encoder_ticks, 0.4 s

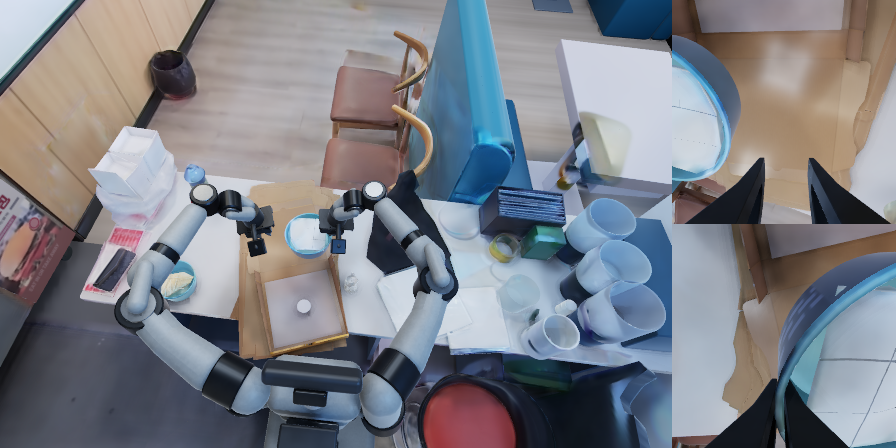R joints -82 25 -61 -73 -13 -59 -74, 465 7 188, 3 18 -98, -14 98 17, 4. L joints -93 62 -73 -87 1 -57 -73, 413 200 242, 8 -15 -99, -27 95 -17, 26. Camera -101 -42 1186, 51 3 -86, 9 -100 1
1120,2328,1349,1215,1898,1371,1210,4,994,2754,1212,1054,2060,1402,1219,26

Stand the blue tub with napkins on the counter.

1121,2292,1361,1236,1892,1334,1199,0,1010,2718,1236,1090,2065,1350,1201,26
